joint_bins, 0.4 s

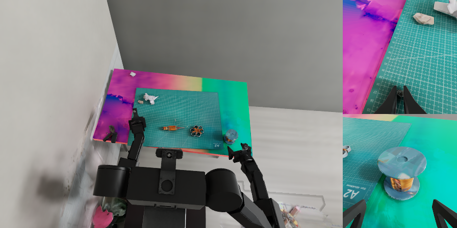R joints 25 44 -7 -97 -40 17 7, 342 -386 50, 88 28 -38, 30 -95 -1, 84. L joints 11 -4 -10 88 2 27 -48, 501 236 16, 74 23 -63, 29 -96 -1, 8. Camera -159 -8 1228, 51 1 -86, 7 -100 2

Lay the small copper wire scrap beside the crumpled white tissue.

128 128 128 128 128 128 128 217 130 127 127 135 125 129 119 7
